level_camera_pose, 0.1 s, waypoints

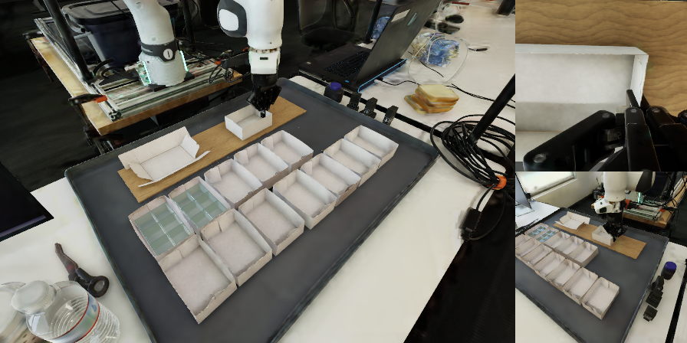R 23 451 695, 0 100 1, 73 -1 68, 2. Camera 469, 0 72 70, 100 -1 0
R506613424500600501573499568002

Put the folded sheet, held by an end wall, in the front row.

R505611424500600500573500568000
